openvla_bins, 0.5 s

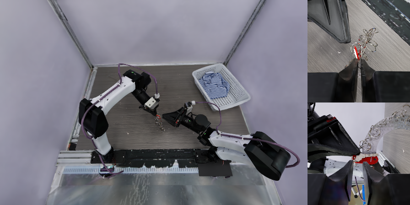R 62 73 734, -83 -47 31, 4 51 86, 17. L 8 62 728, 64 74 21, -68 68 -28, 6. Camera 856, -3 -49 -87

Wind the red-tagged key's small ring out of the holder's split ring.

128 128 129 127 126 126 49 128 128 128 132 132 126 0
